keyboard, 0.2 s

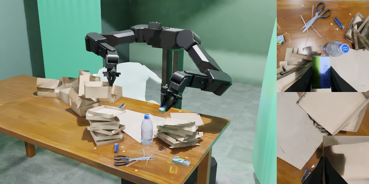R -162 603 1737, -5 96 -27, -98 -10 -16, 2. L 135 626 1475, -45 87 -21, -71 -21 67, 30. Camera 843, 0 34 94, 100 0 0

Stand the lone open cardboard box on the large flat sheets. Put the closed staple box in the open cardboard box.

R> d28 f2 w6 i1 q2 x2 L> r3 w7 e1 j1 x5
